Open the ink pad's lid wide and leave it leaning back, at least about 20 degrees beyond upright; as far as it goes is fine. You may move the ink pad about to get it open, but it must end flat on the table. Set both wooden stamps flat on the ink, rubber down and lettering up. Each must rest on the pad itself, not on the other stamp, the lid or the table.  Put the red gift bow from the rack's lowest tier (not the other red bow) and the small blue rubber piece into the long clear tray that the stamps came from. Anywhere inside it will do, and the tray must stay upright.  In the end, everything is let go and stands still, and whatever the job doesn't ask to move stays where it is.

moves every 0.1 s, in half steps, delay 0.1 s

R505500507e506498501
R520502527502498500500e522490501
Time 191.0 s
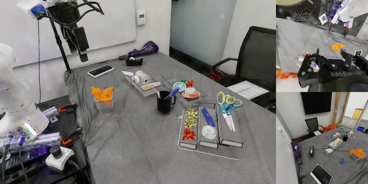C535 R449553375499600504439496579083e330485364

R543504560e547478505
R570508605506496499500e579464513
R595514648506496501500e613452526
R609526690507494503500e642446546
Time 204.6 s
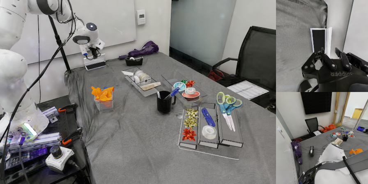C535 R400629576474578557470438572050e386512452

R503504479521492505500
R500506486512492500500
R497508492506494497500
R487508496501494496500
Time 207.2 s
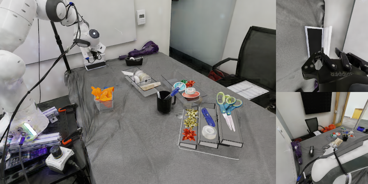C535 R397632582469570564469429563050e391519454

R506508515
R508506511
R507504509
R507504509
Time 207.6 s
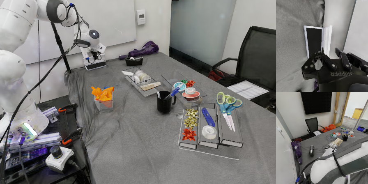C535 R397633583469570564469429563050e390520455

R505504507
R503502506
hold
hold
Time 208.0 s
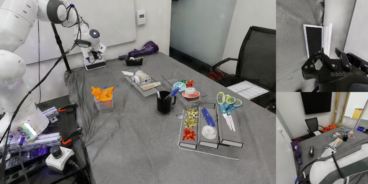C535 R398634584470571563470430564050e390521456

hold
R500500498500500500460
R498500498500500500460
R498500498500500500460
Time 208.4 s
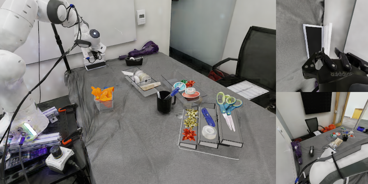C535 R398634584470571563470430565042e390521456

R498500498500500500463
R500500498500500500472
R500498498500500500482
R498498498502500500488
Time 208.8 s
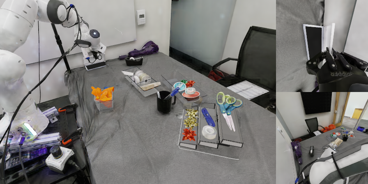C535 R398634584470571563470430565012e390521456

R498498498502500500488
R498498498502500500488
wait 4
R505498481498500498490
R513500464493500497490
R515496451489484494490
R514488447487470494490
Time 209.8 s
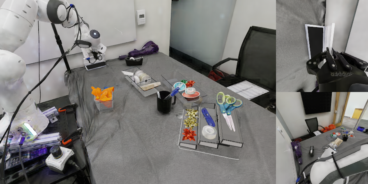C535 R399635583470572562469431565011e390521456

R510484442485458494490
R509482438485452494490
R504482435485450494490
R503482437487450492490
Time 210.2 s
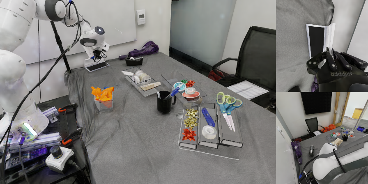C535 R402635577463577551453437562010e391519454

R499484439487448492490
R499484441489446492490
R500486443491446491490
R500486443493444491490
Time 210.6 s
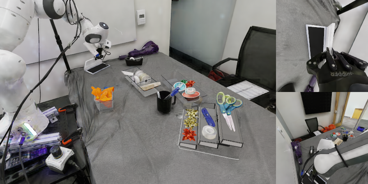C535 R403633570457583536436444553010e392517453

R501488441494444489490
R501488439494442489490
R499488439494442489490
R499490441494442489490
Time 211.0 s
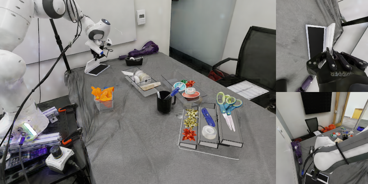C535 R404633563455587522422450537010e392517453

R496490448496442486490
R495490452496442486490
R493492453498440486490
R495492452498440486490
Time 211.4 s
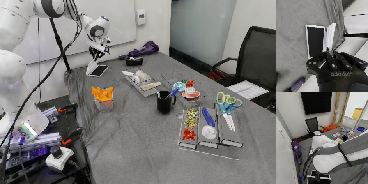C535 R404632558458590508411457517010e391517453

R497494450498440488490
R500494447498440488490
R502496445500440488490
R504496443500440488490
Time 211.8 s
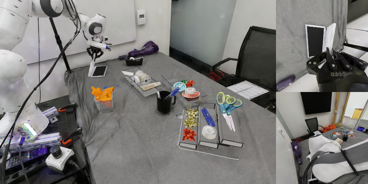C535 R403631554464593498407464493010e389516453

R503496439500440488490
R504498435502440488490
R506498432502444488490
R506498432502450490490
